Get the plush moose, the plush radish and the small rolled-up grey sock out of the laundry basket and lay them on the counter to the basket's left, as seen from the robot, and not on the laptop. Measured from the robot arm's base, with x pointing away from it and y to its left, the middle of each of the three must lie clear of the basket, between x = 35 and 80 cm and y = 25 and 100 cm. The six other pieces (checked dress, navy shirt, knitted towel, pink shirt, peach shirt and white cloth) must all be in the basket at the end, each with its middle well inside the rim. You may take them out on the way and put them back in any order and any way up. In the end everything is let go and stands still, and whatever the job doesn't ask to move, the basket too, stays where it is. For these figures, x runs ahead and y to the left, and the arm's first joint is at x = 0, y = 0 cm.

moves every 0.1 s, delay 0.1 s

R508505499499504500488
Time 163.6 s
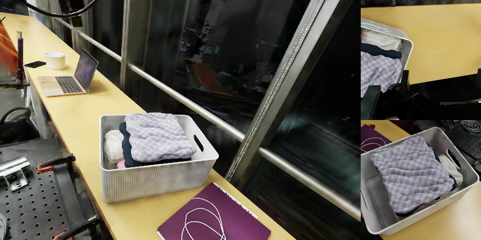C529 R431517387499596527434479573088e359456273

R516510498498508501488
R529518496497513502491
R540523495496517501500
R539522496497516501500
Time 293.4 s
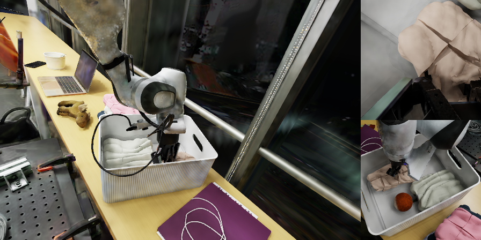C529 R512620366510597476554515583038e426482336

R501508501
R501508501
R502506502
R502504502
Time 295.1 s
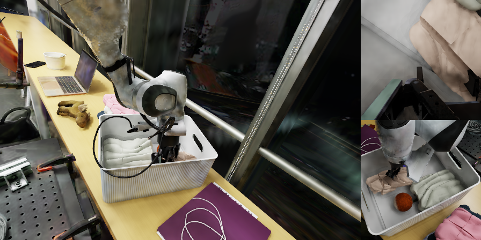C529 R512622367510597476554515583065e427483336

R497485503500500501507
R495471506
R493457508
R491439508502498502500
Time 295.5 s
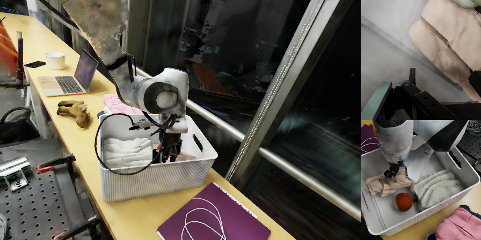C529 R513618369510597476554515583072e425481335

R489427507504497503500
R476429508508495505500
R463436510510493506500
R450460511510492507500
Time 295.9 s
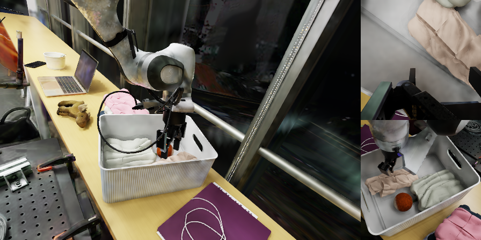C529 R512599374508598483552511585072e420474330

R443480510509493506500
R441495509508493505500
R446501508507494504500
R454502507507495503500
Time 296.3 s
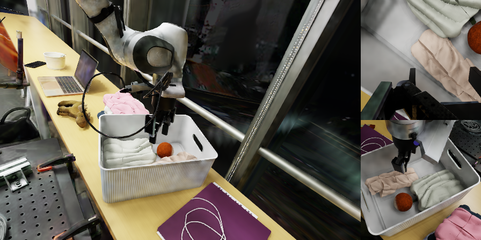C529 R497594380503600491546507588072e415467325

R462500506507496502500
R469498504506496501500
R475497502505496500500
R481496500504497499500
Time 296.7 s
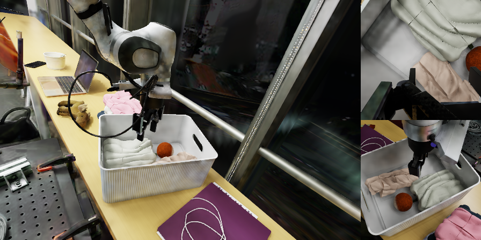C529 R489596383500600495544504590072e412465323

R483496499504498499500
R484496499503498499500
R484496500503498499500
R484496500503497499500
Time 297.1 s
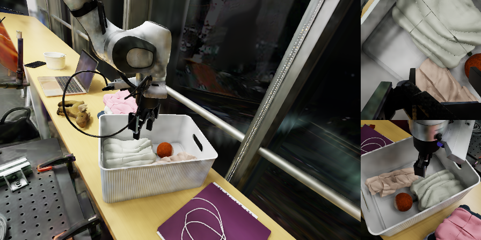C529 R486596384500600497543503590072e411464322

R484497501504498500500
R485497500504498500500
R488497498503498499500
R491496497502498499500
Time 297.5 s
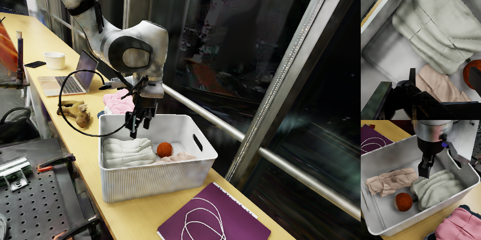C529 R483596385498600498542502591072e410464322

R493496496
R494496496
R494496496
R494496496
R494496497
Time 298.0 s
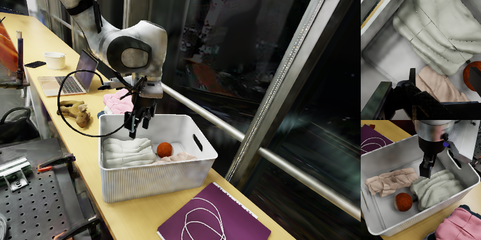C529 R482596385499600499541501591072e409463321

R495497497
R497498498
hold
hold
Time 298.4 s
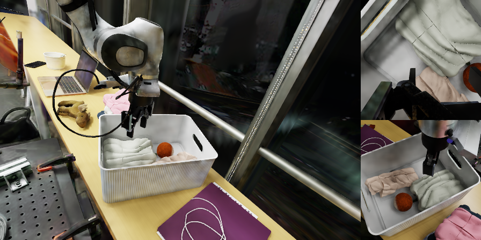C529 R481595384499600500541500591072e408462320

R503501500
R503501501
R502501501
R502501502
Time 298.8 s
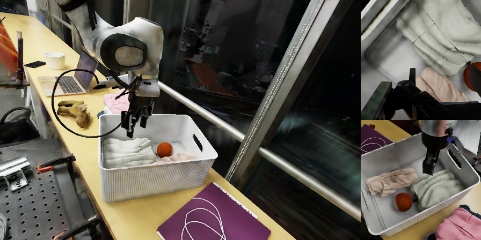C529 R481595384500600500541500591072e408462320

R502501502
R502501502
R502501502
R502501502
R500512502
R498522502
R495537501
R492547501
R491549500
R492550500
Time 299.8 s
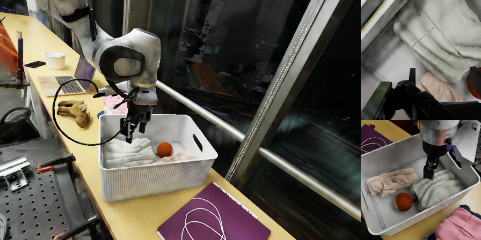C529 R480605384500600500541500591072e411465324

R493546501
R494539501
R495533502
R496528502
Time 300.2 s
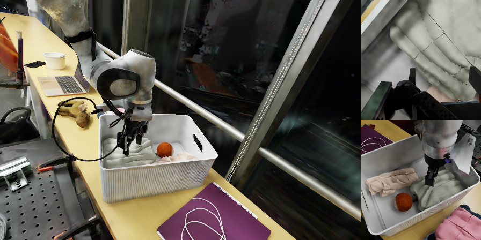C529 R478617384500600499541501591072e415470330

R497519503
R498516503
R499514504
R499514504
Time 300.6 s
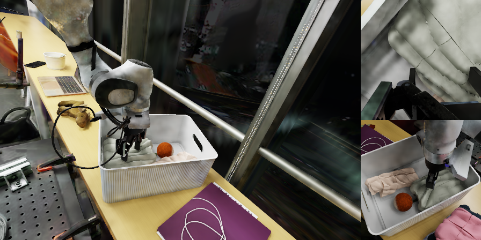C529 R478622384500600499541501591072e417473332

R499512504
R499512504
R499512504
R499512504
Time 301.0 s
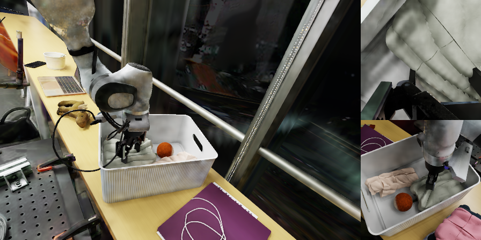C529 R478625384500600499541501591072e418474333

R499512504
R499510504
R499507504
R499505503
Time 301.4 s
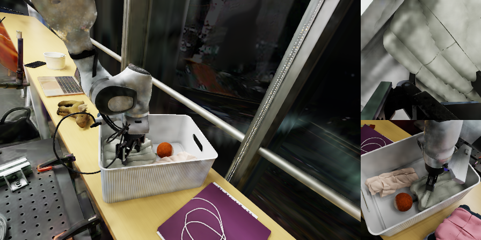C529 R478627384500600499541501591072e419476334

R499503503
R499503503
R499503503
R500502501
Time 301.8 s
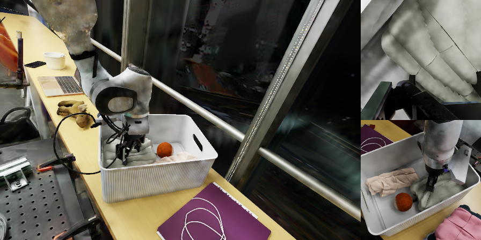C529 R478628385500600500541500591072e419476334

hold
hold
hold
hold
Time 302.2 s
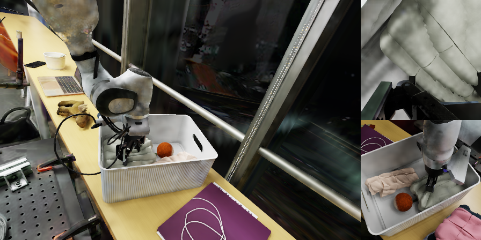C529 R478628385499600500541500591072e420477334

hold
R499500500500500500460
R500500500500500500460
R500500500500500500460
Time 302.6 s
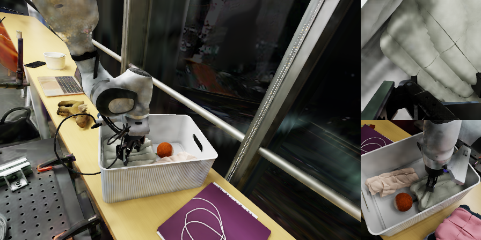C529 R478628385499600500541500591058e420477334

R500500500500500500460
R499500500500500500460
R499500500500500500460
R499500500500500500460
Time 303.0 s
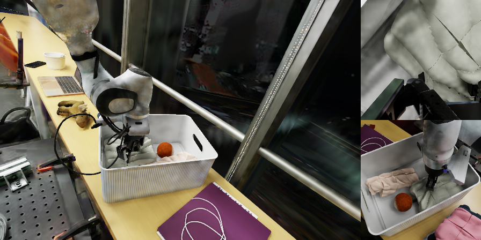C529 R478628385499600500541500591053e420476334

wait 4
R499492500
R499483500
R499470500
R499458499
R498441495
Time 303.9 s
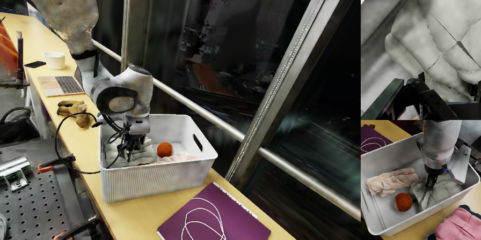C529 R479625386500600501541499591053e418474332

R497429489
R496441486
R494459485
R492478485497499500490
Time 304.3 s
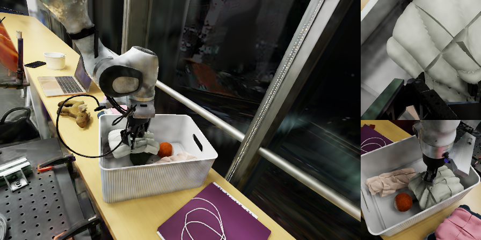C529 R480609387500600503541497591053e414468327

R492491486496499500490
R493496487496499500490
R495496489497500500490
R497494491
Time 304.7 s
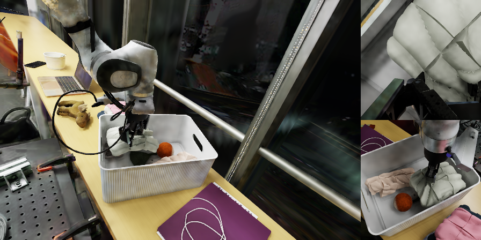C529 R479609385500600501540499592053e412466325

R498493494
R499494497
R499496499
hold
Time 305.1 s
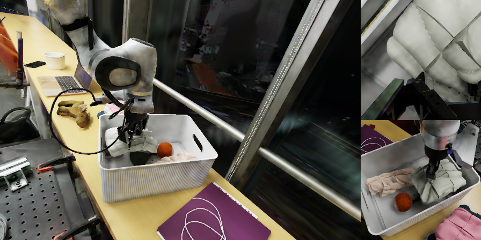C529 R478607383500600500540500591052e411465324

hold
R500502501
R501502501
R501502501
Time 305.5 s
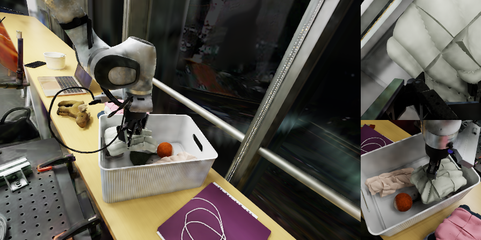C529 R478607383500600500541500591052e411465324

R501502501
R501502501
R501502501
R501502501
R501502501
R507496488497499499490
R513490475494499498490
R516486467492500497490
R517486461492500497490
R517489459492500497490
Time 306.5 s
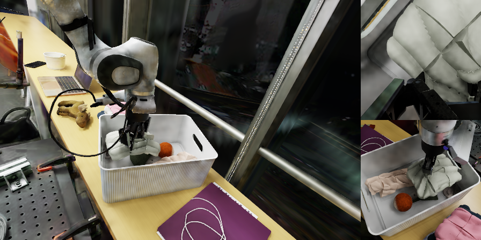C529 R483605375503600493540505591052e411464323

R515492457492500497490
R511506463493501498490
R506515471495501498490
R503520480496500499490
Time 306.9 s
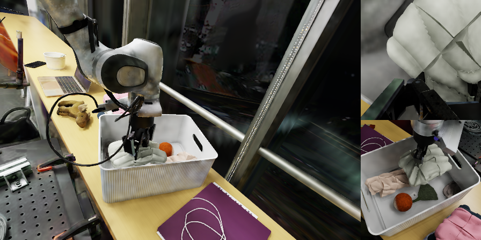C529 R488606363505599485541511590052e411464322

R502524490
R503525498
R504523502
R504518503
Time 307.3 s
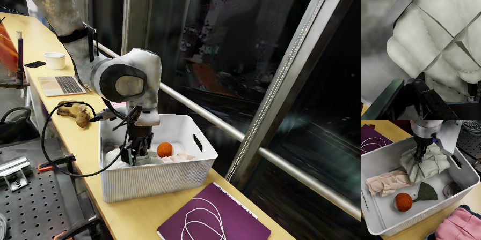C529 R487612359505598482541514590052e413466323

R505515504
R505513504
R505512505
R505512505
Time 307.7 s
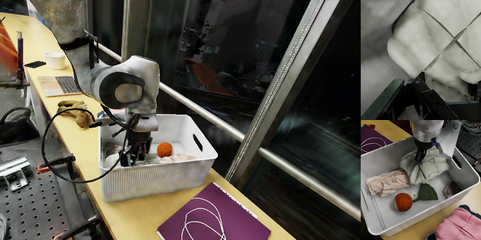C529 R487615359505598482541514590052e415468325

R505513505
R505511505
R505508505
R506506506
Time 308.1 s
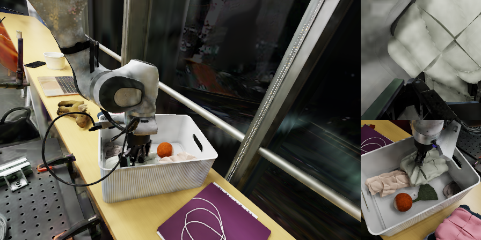C529 R487618359505598482541514590052e415468326

R506504506
R506503506
R506503506
R505504505
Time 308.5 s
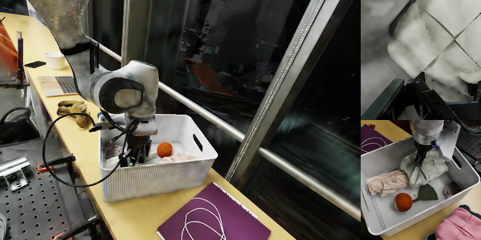C529 R487618359506598483541514590052e416469327

R503503504
R501503502
hold
hold
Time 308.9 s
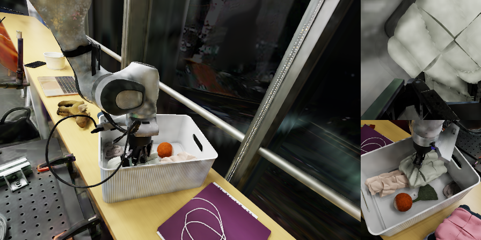C529 R488619360507598483541513590052e416470327

hold
hold
hold
hold
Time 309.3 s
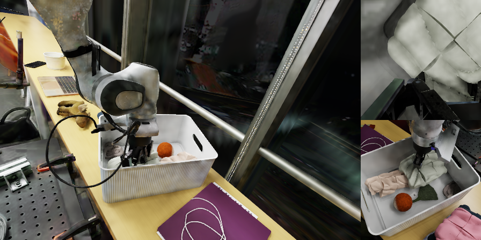C529 R488619360506598483541513590052e417470328

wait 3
R500498500501500500532
R500497500501500500532
R499497500500500500532
R499496500500499500523
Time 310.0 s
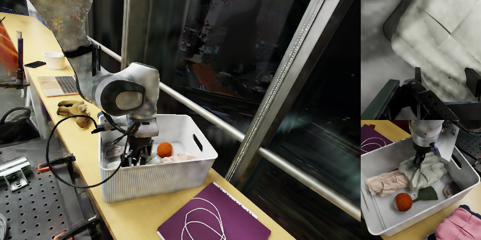C529 R488619360506598484542512590070e417470327

R498488501500499500513
R497480502
R496461504501500501500
R494445504
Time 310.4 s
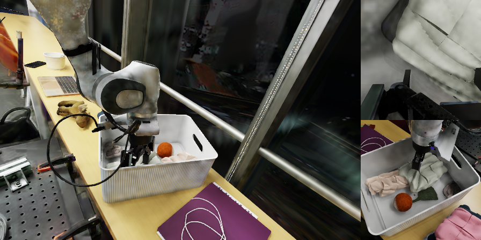C529 R489616362507599485542511590084e415468325

R497433511503505505500
R502428517507509507500
R509446526508509508500
R516468530507508507500
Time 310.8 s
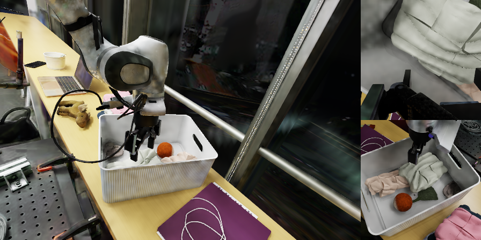C529 R491597367503600492549506587084e411464320

R521488533505507507500
R517502527502505506500
R520508530502504506500
R523510534502504506500
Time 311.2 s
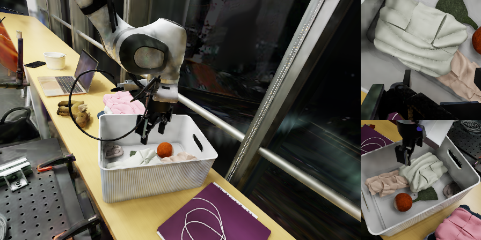C529 R497592376499600499555502583084e413465321

R527508538503505507500
R523506531502504506500
R524505531503504506500
R522505530502504506500
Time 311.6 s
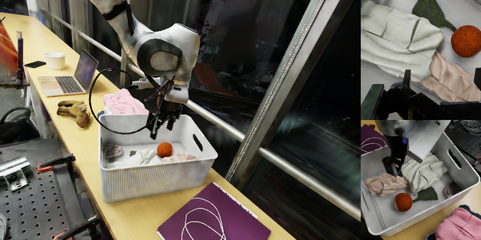C529 R504593386495600504560500580084e419470326

R520505529502504506500
R518505527502503505500
R515506523501503504500
R509506515500502504500
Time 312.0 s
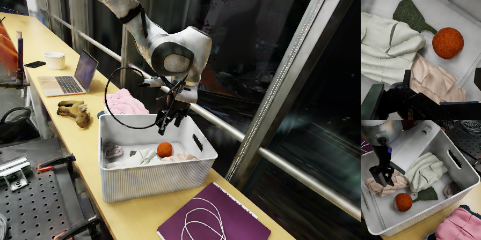C529 R510593394493599509563498578084e424475329

R507505512500502504500
R505504510499502504500
R505503510499502503500
R504503510499503503500
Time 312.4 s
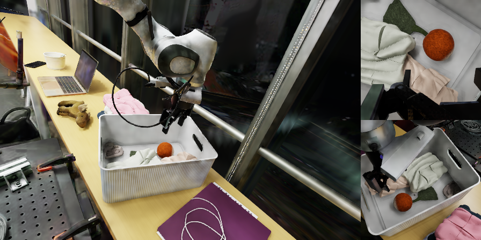C529 R513593397491599510564498577084e426479330

R504504510499503503500
R503505510499503504500
R503505508499503504500
R501505506499502503500
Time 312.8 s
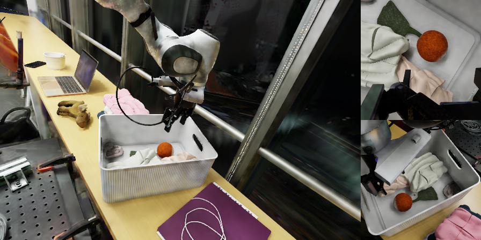C529 R514593399491599512565497576084e428480331

R500505503498502503500
R498504502498502503500
R497504501498502503500
R497504501498502502500
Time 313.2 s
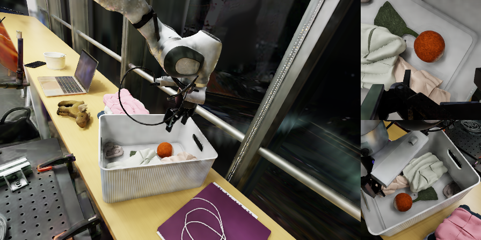C529 R515593400490599512565497576084e428482332

R496504501498501502500
R497503501
R498502501
R500501500
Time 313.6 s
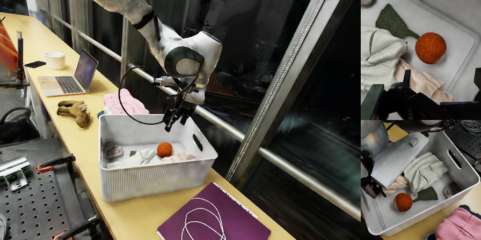C529 R514594400488599511566499575084e429482332

hold
hold
hold
hold
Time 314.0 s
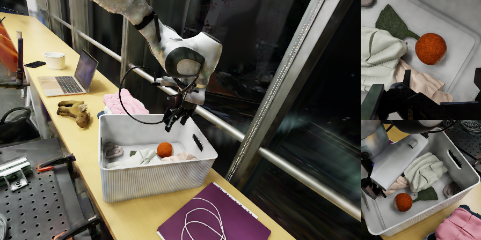C529 R514594401488599511566499575084e429483333

R499511500499499500500
R498522501499497500500
R496536503500495499500
R497545505501494498500
R499547506502493497500
R499549506502494497500
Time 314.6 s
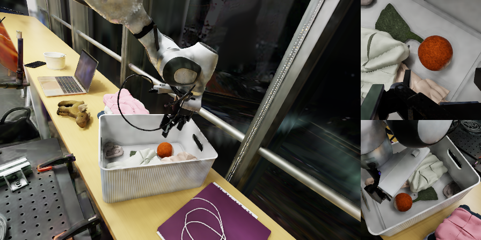C529 R512605401487599509564501577084e431487335

R499546506502495498500
R499540506502496498500
R501533507503497498500
R502527507503498498500
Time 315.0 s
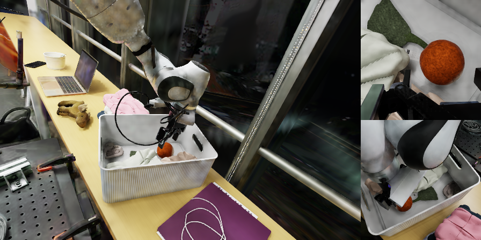C529 R510618402486599508562502578084e434493338

R503518507503498498500
R503515507503498498500
R503512507504498498500
R503512507504498498500
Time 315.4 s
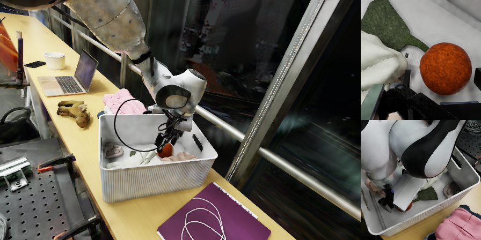C529 R510623402487599508562502578084e435496339

R503509506504498498500
R503510505503498498500
R503511505503498498500
R502512505503498498500
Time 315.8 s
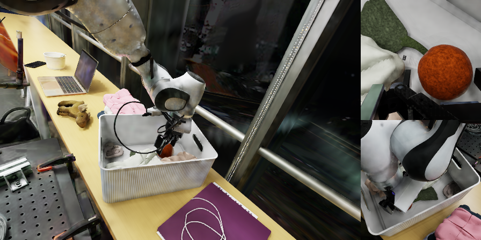C529 R510626403487599508562502578084e435498339

R502513505503498498500
R502510504503498498500
R502507504503498498500
R503503504503498498500
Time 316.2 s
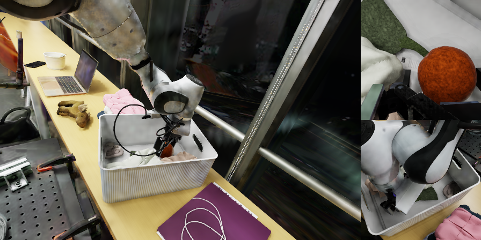C529 R510628403487599508562502579084e436499340

R503502504503498498500
R503501504503498498500
R503501504503498498500
R502502503503499499500
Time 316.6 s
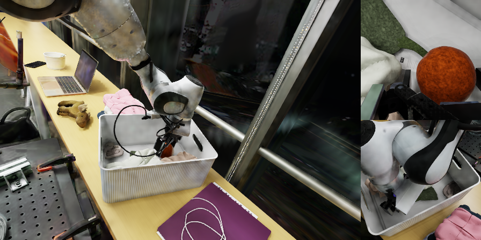C529 R510628404488599509561500579084e436499340

R500502501
hold
hold
R499499498
